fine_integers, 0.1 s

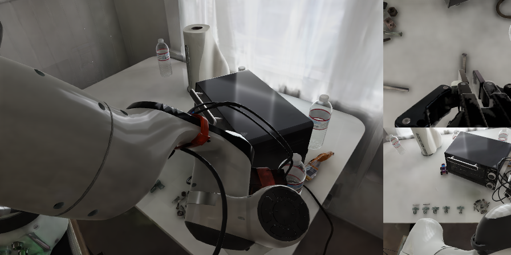R 455 -281 35, 25 40 -88, 85 -53 0, 15. Camera 190 -541 647, 35 70 -62, 86 -51 -9
45489,-28130,3503,-24767,-13760,-6192,1471

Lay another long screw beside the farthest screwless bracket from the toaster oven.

46016,-27104,2718,-24886,-13699,-6199,2172
